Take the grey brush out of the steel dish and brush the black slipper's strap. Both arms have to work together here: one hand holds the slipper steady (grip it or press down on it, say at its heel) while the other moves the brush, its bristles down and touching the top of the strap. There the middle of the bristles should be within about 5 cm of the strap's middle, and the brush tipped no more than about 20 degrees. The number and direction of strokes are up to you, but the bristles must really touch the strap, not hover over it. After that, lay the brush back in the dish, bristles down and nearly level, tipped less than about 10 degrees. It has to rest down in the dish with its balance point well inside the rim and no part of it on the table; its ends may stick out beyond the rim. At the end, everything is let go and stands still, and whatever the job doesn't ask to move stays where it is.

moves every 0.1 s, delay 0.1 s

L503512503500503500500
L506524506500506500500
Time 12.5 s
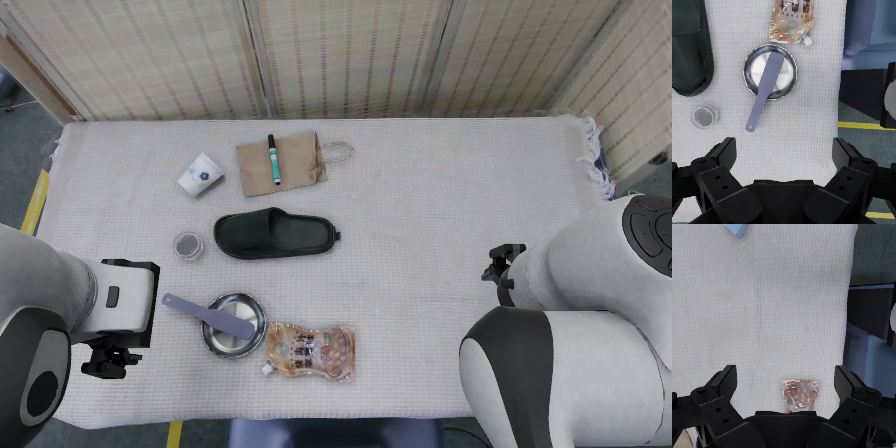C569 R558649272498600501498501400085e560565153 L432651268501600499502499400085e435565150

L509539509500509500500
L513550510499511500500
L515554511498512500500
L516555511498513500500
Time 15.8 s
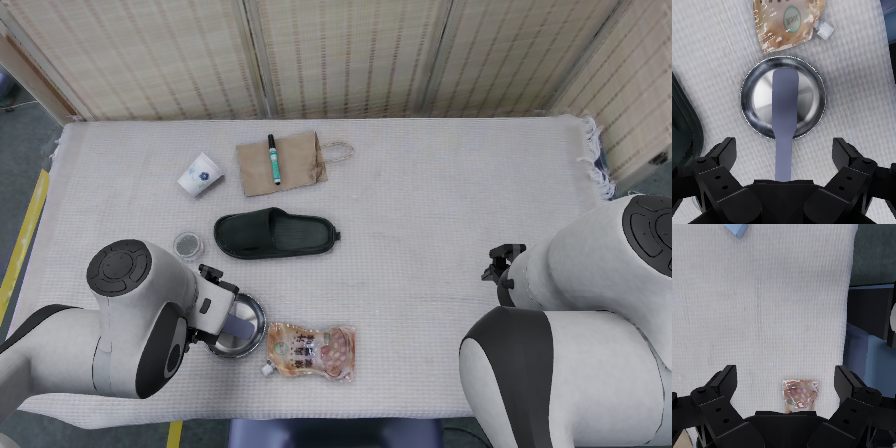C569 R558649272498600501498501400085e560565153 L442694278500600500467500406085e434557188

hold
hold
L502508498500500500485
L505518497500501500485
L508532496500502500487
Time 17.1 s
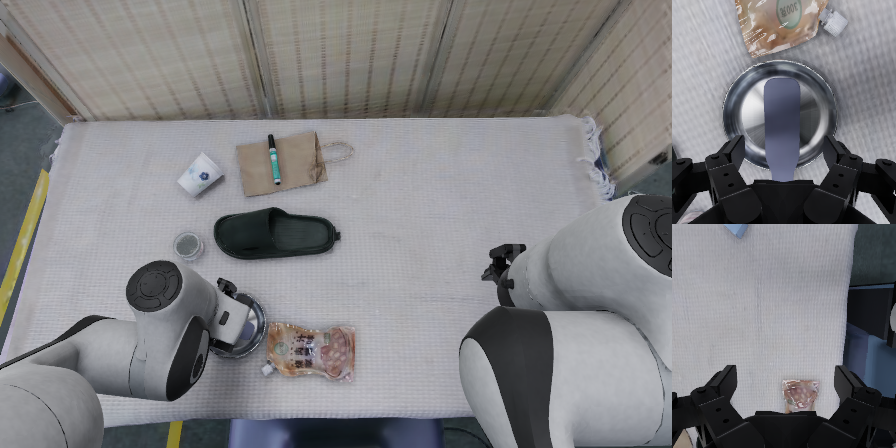C569 R558649272498600501498501400085e560565153 L445712277500600500464500407070e437560207

L507516500
L507514501
L507511501
L506510502
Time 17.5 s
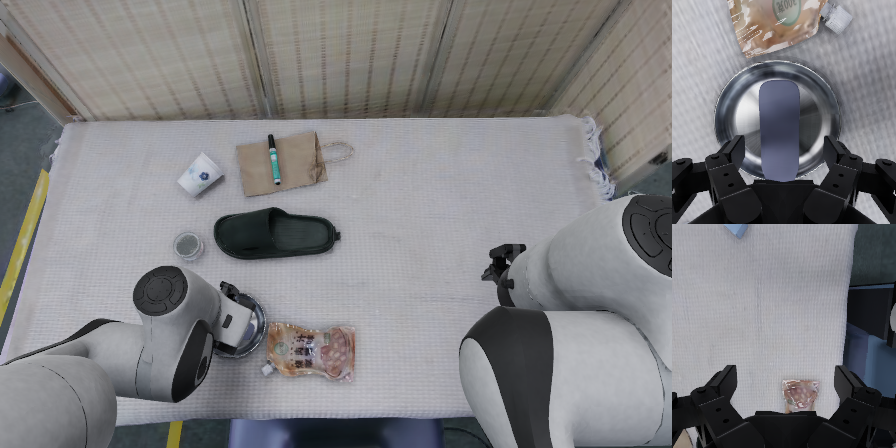C569 R558649272498600501498501400085e560565153 L445716276500600499464500407070e437562212

L506510502
L506510502
L506509502
L506509501
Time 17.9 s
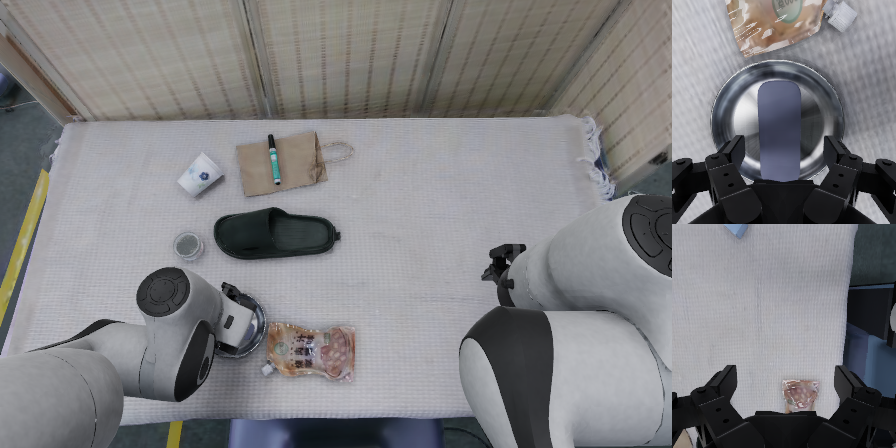C569 R558649272498600501498501400085e560565153 L445719276500600499464500407070e438563215

L506506501
L506504501
L506503502
L506502502
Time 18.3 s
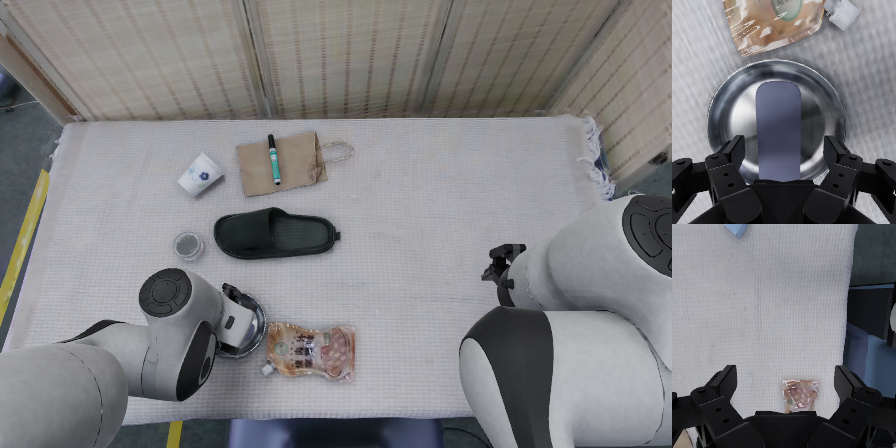C569 R558649272498600501498501400085e560565153 L445720276500600499464499407070e438563216

L506502502501499500460
L506502501500499500460
L504502500500499500460
L502501500500499500460
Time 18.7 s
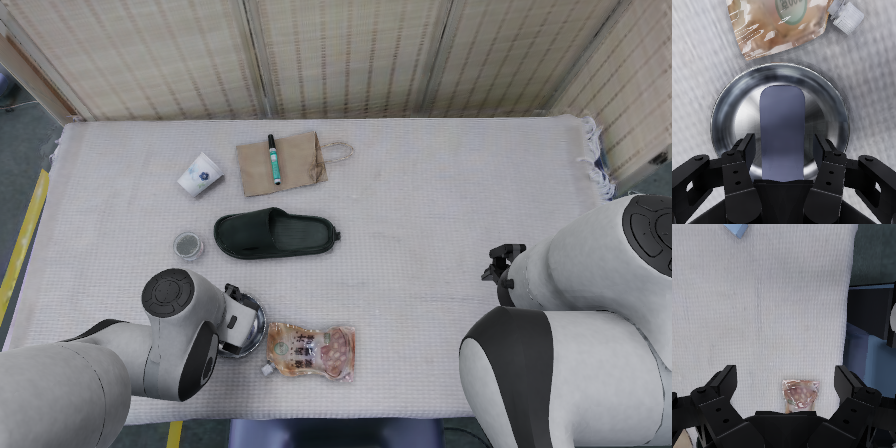C569 R558649272498600501498501400085e560565153 L446720276500600500464500407044e438563217

L500500500500500500464
L500501500500500500465
L500501500500500500465
L500501500500500500465
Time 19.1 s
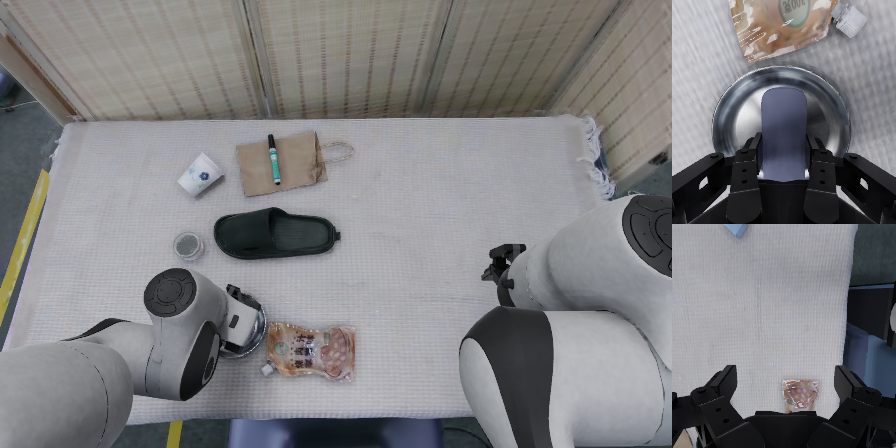C569 R558649272498600501498501400085e560565153 L446720277500600500465500406035e438564217

L500501500
L499501500
L499500499
L499500499
L499500499
L499500499
L499500499
L499500499
R491507507500500501460 L499490499
R481514514501500501460 L499479499
R471522522501500502460 L500466500500504500490
R463529526500500503460 L500453501500508499490
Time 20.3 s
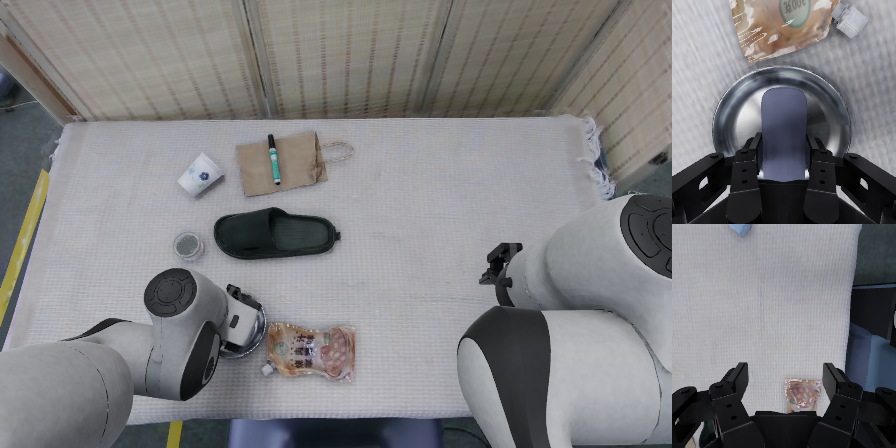C569 R556649274497600503499503400058e560564154 L447720277500600500465500406035e438563216

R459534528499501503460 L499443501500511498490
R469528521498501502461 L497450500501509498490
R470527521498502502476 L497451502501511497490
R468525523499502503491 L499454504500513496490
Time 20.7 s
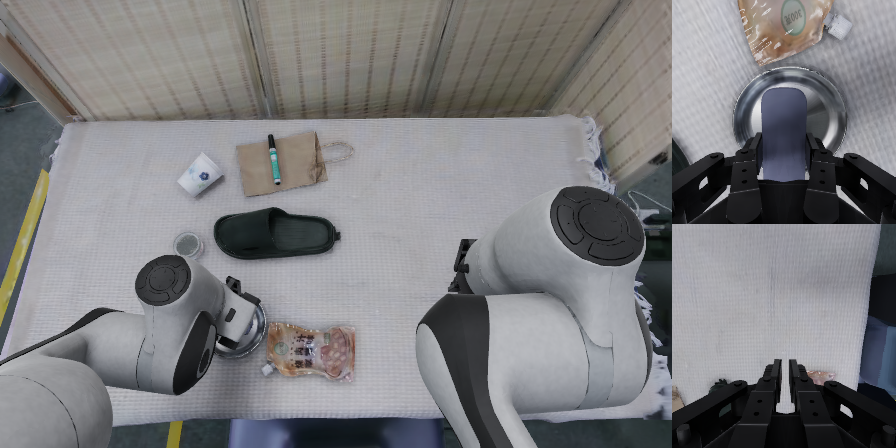C569 R547657280496600504500504400005e560561163 L447710279500600500457500410035e437560207

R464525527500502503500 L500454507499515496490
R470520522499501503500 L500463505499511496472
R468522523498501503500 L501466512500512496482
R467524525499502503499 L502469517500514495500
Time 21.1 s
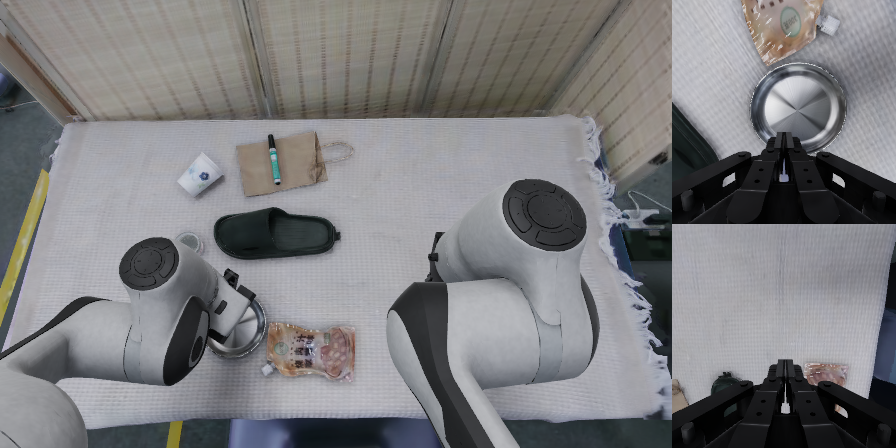C569 R540663286494600505500505400002e559559171 L448701283502600501447502415002e436558199

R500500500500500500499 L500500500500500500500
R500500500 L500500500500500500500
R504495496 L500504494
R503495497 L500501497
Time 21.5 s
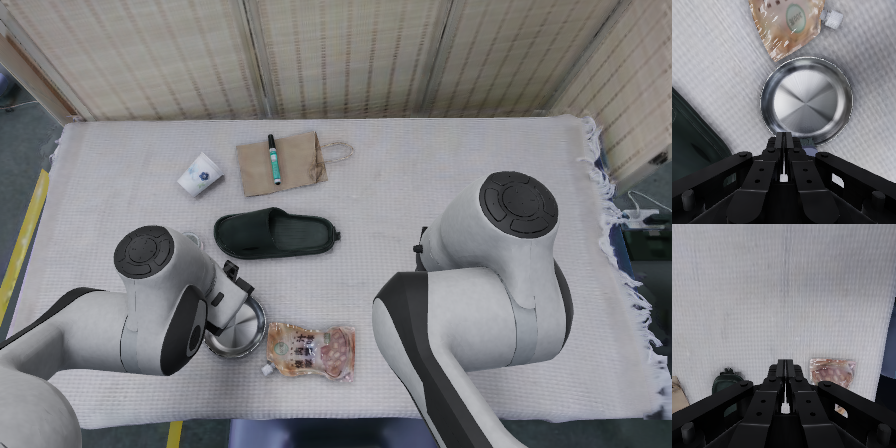C569 R537665289493600505499505400002e558558176 L448699286502600501443502418001e436558199

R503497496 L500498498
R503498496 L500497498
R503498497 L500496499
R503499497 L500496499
